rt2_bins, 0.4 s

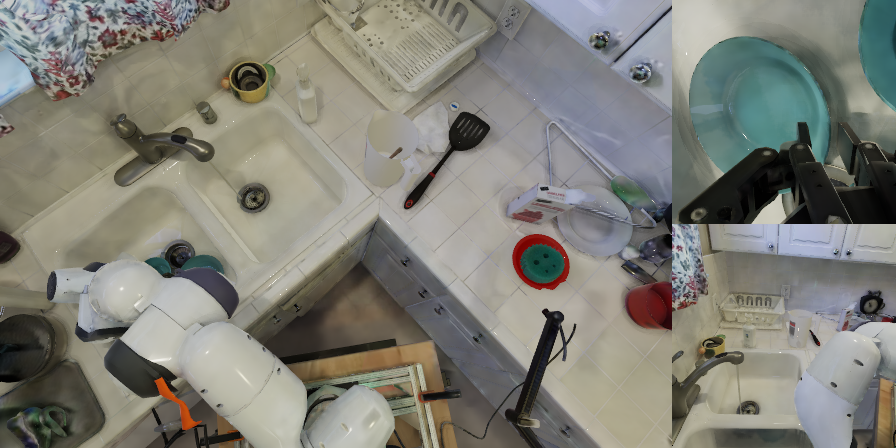R 407 427 -146, 4 -46 -88, -18 87 -46, 26. Camera 198 -41 1003, 28 -5 -96, -15 -99 0

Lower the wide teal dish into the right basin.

0 129 122 117 128 128 128 181
